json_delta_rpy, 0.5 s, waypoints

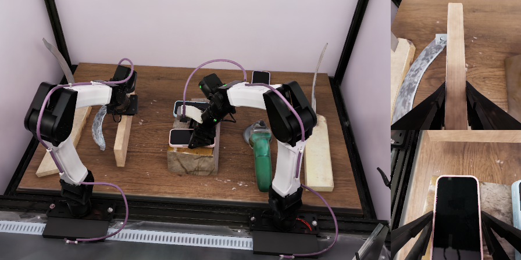R 246 -12 110, -1 57 -82, 100 6 3, 75. L 360 228 114, 61 5 -79, 8 -100 -1, 25. Camera -668 -92 1045, 71 5 -70, 8 -100 0

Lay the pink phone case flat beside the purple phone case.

{"right": {"position": {"x": 1.4, "y": -2.2, "z": 57.2}, "rotation": {"roll": -1.3, "pitch": 2.4, "yaw": -0.6}, "grip": 0.38}, "left": {"position": {"x": 1.1, "y": 44.2, "z": 48.3}, "rotation": {"roll": 18.0, "pitch": -3.8, "yaw": 1.6}, "grip": 0.00}}
